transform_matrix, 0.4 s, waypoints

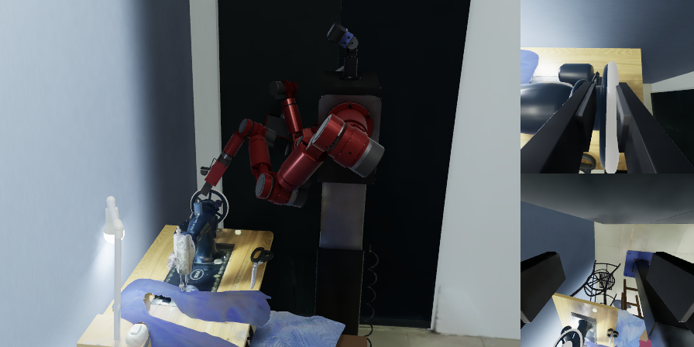R 287 -430 214, 22 -1 -97, -97 -4 -22, 78. L 483 73 212, 52 1 -85, 1 -100 -1, 16. Camera 42 1831 932, 13 -93 -34, -99 -14 0
right matrix: 0.036 -0.974 0.222 0.287 -0.999 -0.040 -0.014 -0.430 0.022 -0.221 -0.975 0.214; gripper: 0.078
left matrix: 0.854 0.006 0.521 0.483 0.001 -1.000 0.009 0.073 0.521 -0.008 -0.854 0.212; gripper: 0.016

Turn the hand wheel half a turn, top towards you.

left matrix: 0.828 0.006 0.560 0.464 0.005 -1.000 0.003 0.072 0.560 0.000 -0.828 0.212; gripper: 0.015
